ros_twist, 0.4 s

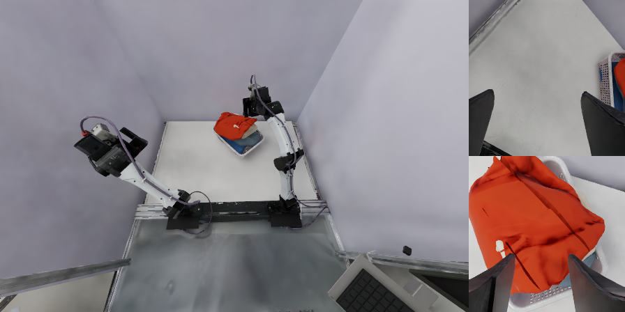R 493 -87 343, 77 30 -57, 32 -94 -6, 54. L 195 439 410, 81 27 -53, 53 -73 43, 88. Camera -177 32 955, 51 -4 -86, -3 -100 3

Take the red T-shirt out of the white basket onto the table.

right_twist: {linear: {x: 0.041, y: 0.041, z: -0.005}, angular: {x: 0.01, y: -0.16, z: 0.11}}
right_gripper: {position: 0.046}
left_twist: {linear: {x: 0.000, y: 0.007, z: 0.005}, angular: {x: -0.01, y: 0.01, z: 0.02}}
left_gripper: {position: 0.088}
